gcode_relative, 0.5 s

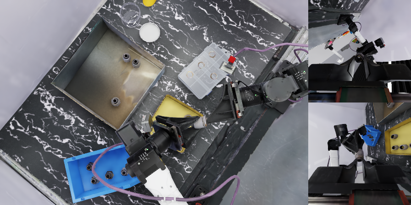R 180 24 301, 65 71 -27, -7 -30 -95, 18. L 204 63 287, -24 -88 -41, 68 -45 58, 32. Camera 274 166 1027, 8 -11 -99, -80 -59 0

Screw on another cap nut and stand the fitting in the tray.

T1 G91 G1 X-8.3 Y-37.8 Z-26.0 A-18.4 B-9.2 C7.3 S56.0
T2 G91 G1 X50.6 Y15.1 Z-29.9 A4.7 B-18.6 C-4.2 S0.0
